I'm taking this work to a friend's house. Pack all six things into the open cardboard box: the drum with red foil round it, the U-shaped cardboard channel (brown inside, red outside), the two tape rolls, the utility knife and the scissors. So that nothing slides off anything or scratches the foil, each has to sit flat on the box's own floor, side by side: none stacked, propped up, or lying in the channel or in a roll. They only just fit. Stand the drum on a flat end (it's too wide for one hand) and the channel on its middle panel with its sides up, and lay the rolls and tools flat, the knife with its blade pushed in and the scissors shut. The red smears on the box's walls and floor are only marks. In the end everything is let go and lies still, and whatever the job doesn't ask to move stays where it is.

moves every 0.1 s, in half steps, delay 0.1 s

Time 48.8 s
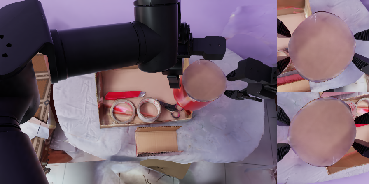C569 R583659321471592526516478596035e648618242 L544661325532595495487500401038e463573280

R423510530 L463500535501504496500e481508489
R425516530498496502500 L463506535501504496500e485514490
R428518526 L467512532499504494500
R432530523 L472526528499504494500
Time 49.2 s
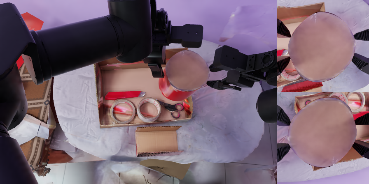C569 R571662329471592526517478596035e638620250 L532663333532595495486500401038e459575278

R437544518497496504500 L477540523
R444548510 L482544516
R459528502 L499524508
R473526494 L510524499
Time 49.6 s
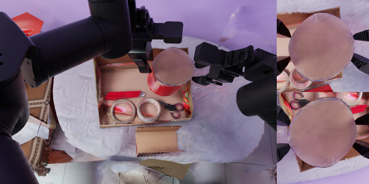C569 R564670334471592526517479596035e630622253 L525671338533594495486499401038e460578277

R477530493 L517528496
R477532489 L517530492
R479526489e496502499 L517522494
R479520491e498500502 L519516495
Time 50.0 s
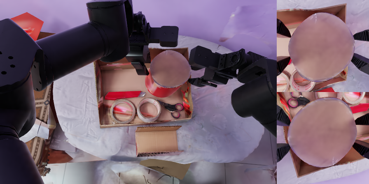C569 R563676334470592526517478596035e628623252 L524677339532594495486499401038e461581277

R481516489 L521512495
R481512491 L521510495
R479512489 L519510495
R479512489 L517510494
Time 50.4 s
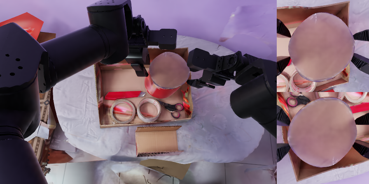C569 R563679334471592526517478596035e628623252 L525680339533594495486500401038e463583277

R479512489 L517510494
R479508491 L519506495
R479504491 L519500495
R481500491 L519496495
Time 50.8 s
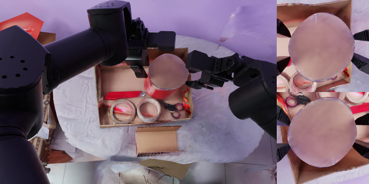C569 R563681334471592526517478596035e628624252 L524682339532594495486499401038e464584277

R481498491 L521496495
R481498491 L521496495
R481498491 L519496495
R481498489 L519494495
R481498489 L521494495
R481498491 L521496495
R484504496 L522500499
R488508500 L526506504
R488512498 L528510504
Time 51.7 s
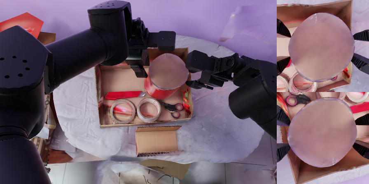C569 R564682335471592526517478596035e628624252 L525683340533594495486500401038e465585277

R486512498 L526510502
R484512496 L522508499
R483508494 L521504497
R481508491 L521504497
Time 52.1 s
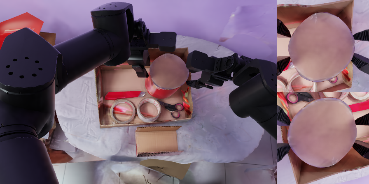C569 R565685336471592526517479596035e628624251 L526685340532594495486500401038e468586278

R481510491 L521506497
R481512491 L519508495
R481508491 L519506495
R481502491 L519500495
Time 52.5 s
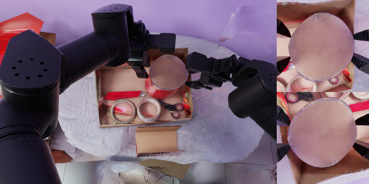C569 R565687336471592526517479596035e627624251 L526687341533594495486499401038e469587278

R481500491 L519496495
R481498491 L519496495
R481498491 L519496495
R481498491 L519496495
R481498491 L519496495
R479498491 L519496495
R481498491 L519496495
R491500495 L508498497
R502500500 L498500500
R508494499 L492490501
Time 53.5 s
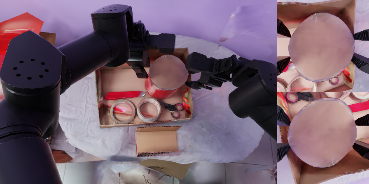C569 R565687336469592525516479597035e628624251 L526687341534594495485500401038e468587278

R512488498 L486482500
R525456493 L490450483502500502495
R536430487 L499422464501498506495
R548444486 L514436445501498506500
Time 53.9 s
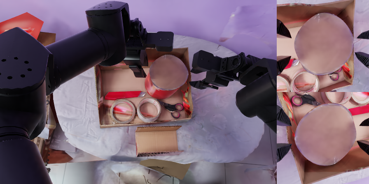C569 R569679334469592524515480597035e633622250 L524679337531595495486499401034e462583276

R555472481 L517464434503498508500
R562488474 L517480424501496508500
R536492485 L513486451e482504487
R536492485 L511496453499498504500e489512488
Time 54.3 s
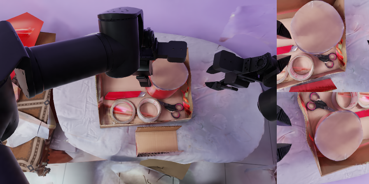C569 R580674331469592525516479597035e643620245 L527673326527596498488501401033e455579274

R548488476 L513504437499494508500
R564488475 L521506420499496510500
R539492483 L515502452
R538492485 L515508450497500504500
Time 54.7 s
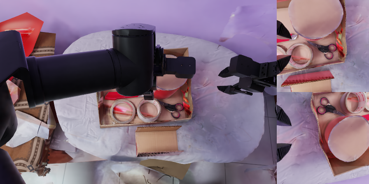C569 R589672327469592525516479597035e651617240 L529674314521598499492500400033e455581273

R547488478 L512514439499496506500
R564486477 L521518422499496508500
R538492485 L515510450
R515498496 L517510448497500504500
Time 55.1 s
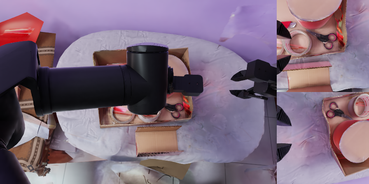C569 R599670323469592525516479597035e656615235 L531677304516599500495500400033e457586273

L512514439499496508500
L521518420497496508500
L515510450
L515510448497498504500
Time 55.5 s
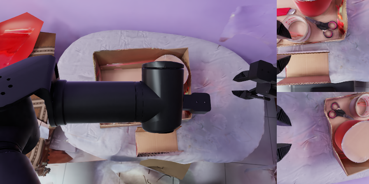C569 R599670323469592524515480597035e657614234 L534679293511599500499500400033e461592272

L514514439499496508500
L523518422495496505500
L512510457
L506506473501496506500
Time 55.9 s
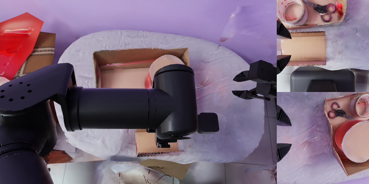C569 R599670323469592524515480597035e657614234 L536682281506600500502500400033e466596272

L507508467501498506500e524494515
L504508472499498506500
L499508476
L505506477
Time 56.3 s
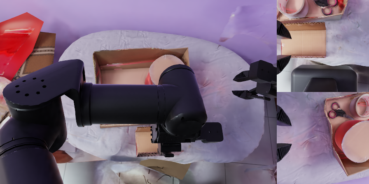C569 R599670323469592524515480597035e657614234 L537683276502600501504501400033e470596274

L505506478498498502500e511490510
L502504482e512480516
L497504492
L499504490499500504500
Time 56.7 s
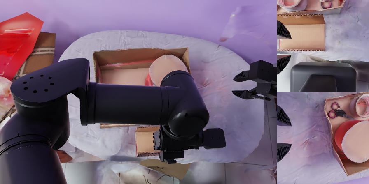C569 R599670323469592524515480597035e657614234 L538684272502600500505500400033e472595275

L502504486e514480516
L500504486e510472517
L494502497
L496500497
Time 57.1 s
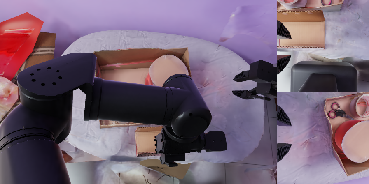C569 R599670323469592524515480597035e657614234 L538685271501600500505500400033e473593277

hold
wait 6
L498518498500498500500
L499534496
L497528494e509492507
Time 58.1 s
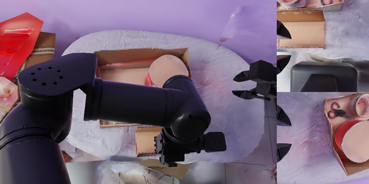C569 R599670323469592524515480597035e657614234 L538688270501600500505500400033e473592277

L499522494e512482514
L497522504
L498524502
L500518498
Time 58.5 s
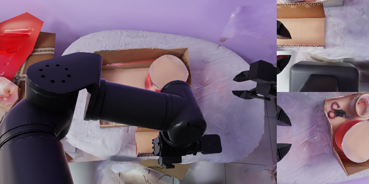C569 R599670323469592524515480597035e657614234 L538692270501600500506500400033e474591278

L501516494e511494506
L503516496e513492508
L498514502
L500514502
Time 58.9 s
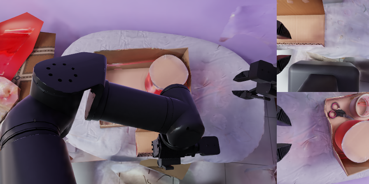C569 R599670323469592524515480597035e657614234 L538695269501600500506500400033e475591279

L500510500
L502506498500500500468
L502504498500500500468
L502502498500500500478
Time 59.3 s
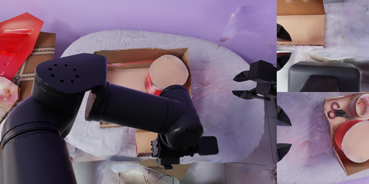C569 R599670323469592524515480597035e657614234 L538696269500600500506500400004e476591278

hold
hold
hold
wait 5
L501482490
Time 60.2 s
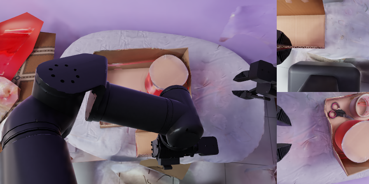C569 R599670323469592524515480597035e657614234 L538696269500600500506500400003e476591279

L502464482
L505434480
L504412484
L502396502
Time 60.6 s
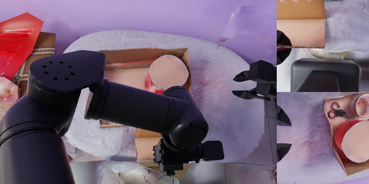C569 R599670323469592524515480597035e657614234 L538684264500600499506499400003e474586280

L496390516504500501498
L486392541512498500498e483402522
L478398554516498500498e474398513
L465404564518500500498
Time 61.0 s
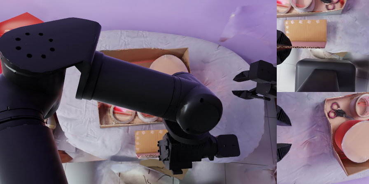C569 R599670323469592524515480597035e657614234 L535663269499600504507504400003e470572283

L462410567516500500498
L461436563514498500498
L459460561514498500498e462450483
L456472554510498499498e462456481
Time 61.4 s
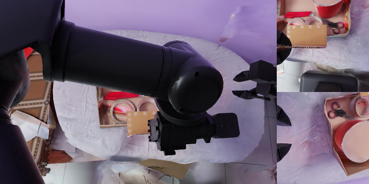C569 R599670323469592524515480597035e657614234 L527650281499599513508513401003e463560281

L473480535508500501498
L471492534508500501498
L461498547508500501498
L454498554508496501498e463486477
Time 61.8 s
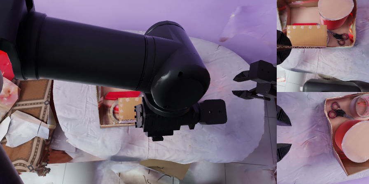C569 R599670323469592524515480597035e657614234 L519648291498598520508520402003e457555278

L474498531e480470485
L472496539508500501498
L468498556512500502498
L463498562512498502498e478482483
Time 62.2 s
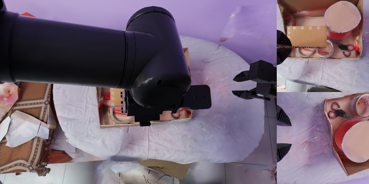C569 R599670323469592524515480597035e657614234 L513648300497597526509526404003e452553275

L479498535506498499498e491472489
L480500542510498501498
L480504560514498502498
L477506567516496502498
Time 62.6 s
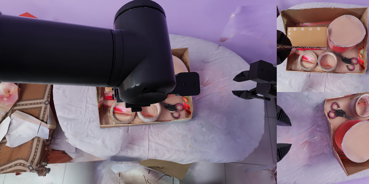C569 R599670323469592524515480597035e657614234 L509648311497594533509533406003e450551273

L484506540508496501498
L492532517e507502505
L494558517e511516510
L490564517502500502498
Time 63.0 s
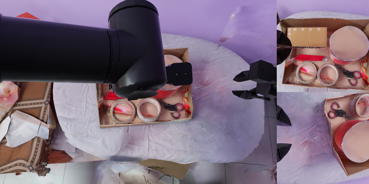C569 R599670323469592524515480597035e657614234 L507654318496593537511537408003e451553274

L493540507
L500534502
L503534505
L500538500
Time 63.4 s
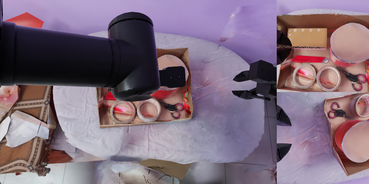C569 R599670323469592524515480597035e657614234 L507662320496592538511538408003e452557275

L500530500
L502524500
L502518502
L500516502
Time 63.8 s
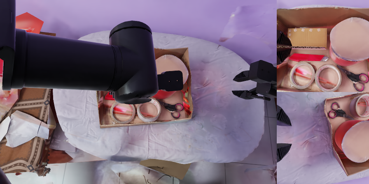C569 R599670323469592524515480597035e657614234 L507667320496593538511538408003e454560276

L500514500
L500514500
L502514502
L500512500
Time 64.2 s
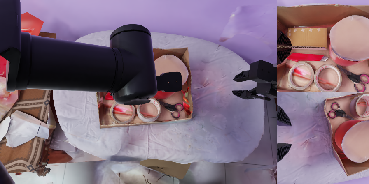C569 R599670323469592524515480597035e657614234 L507670321496593538511538408003e454561276

L500506500
hold
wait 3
L502510502
L501518506
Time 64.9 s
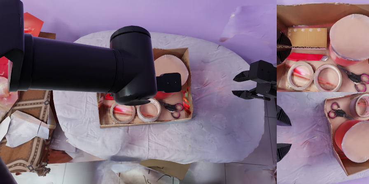C569 R599670323469592524515480597035e657614234 L507671321496592538511538408003e455563277

L501524496
L502526488
L504524474490500499498
L503520466482500498498
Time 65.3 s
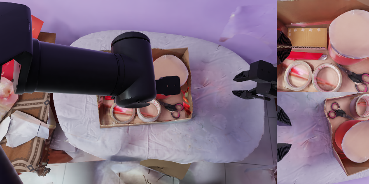C569 R599670323469592524515480597035e657614234 L508676319496594535511535407003e456565277

L502526474474500496498
L500532486468500498498
L496530518472498498498
L492528541474498498498e530508516
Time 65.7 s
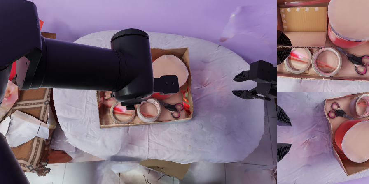C569 R599670323469592524515480597035e657614234 L509682314499599513511513401003e459565279

L487532547480498499498
L493538539482498498498
L493526519490500501498
L490516527
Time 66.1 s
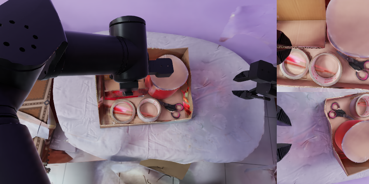C569 R599670323469592524515480597035e657614234 L508688322500600501511501401003e466568282

L496514528
L494514529
L496508518498498500498
L497510510
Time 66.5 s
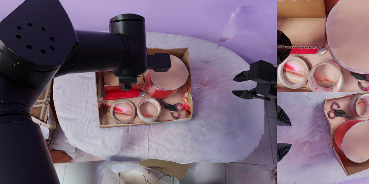C569 R599670323469592524515480597035e657614234 L507691327500600500512500401003e469570283

L499514510
L497516506
L497514506
L497512506
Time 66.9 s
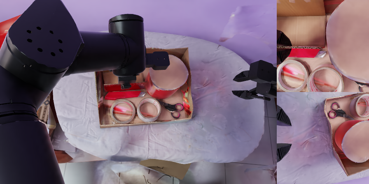C569 R599670323469592524515480597035e657614234 L507693329500600500512500401003e470572283

L499512504
L499512504
L500508502
hold
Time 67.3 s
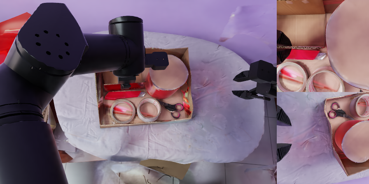C569 R599670323469592524515480597035e657614234 L507695330500600500512500401003e471574283

hold
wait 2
L500500502500500500515
L500500502500500500515
L500500500500500500512
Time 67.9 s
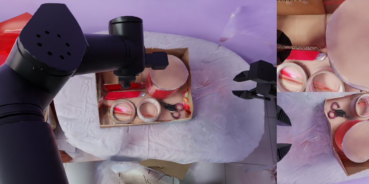C569 R599670323469592524515480597035e657614234 L507695330500600500512500401013e472574283

L500500498500500500505
hold
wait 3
L498480500
L498460500
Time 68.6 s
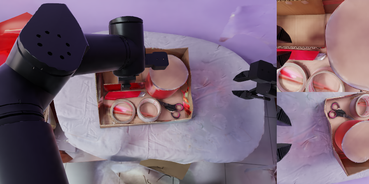C569 R599670323469592524515480597035e657614234 L507694329500600499512499401017e471572283

L495436503
L492422501
L468418496
L445420486
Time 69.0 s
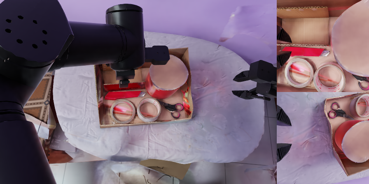C569 R599670323469592524515480597035e657614234 L503681328500600500512500401017e463563281

L428424480e421450459
L430424478e422454451
L438424479
L436422481
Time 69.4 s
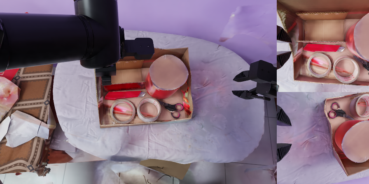C569 R599670323469592524515480597035e657614234 L489666323500600499512499401017e449553272

L432424480
L432424479
L432424479
L432424480e444478422
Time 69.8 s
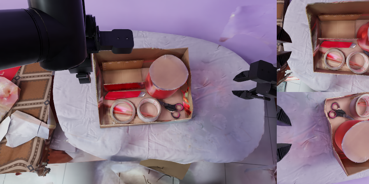C569 R599670323469592524515480597035e657614234 L474651318500600499512499401017e438545261

L461454491e466494453
L492484499
hold
hold
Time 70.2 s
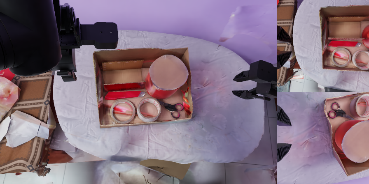C569 R599670323469592524515480597035e657614234 L470645316500600500512500401017e433543254

hold
hold
hold
hold
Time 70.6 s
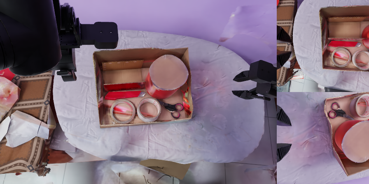C569 R599670323469592524515480597035e657614234 L470645316500600500512500401017e433543253

hold
hold
hold
hold
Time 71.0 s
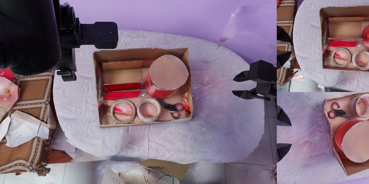C569 R599670323469592524515480597035e657614234 L470645316500600500512500401017e433543253

hold
hold
hold
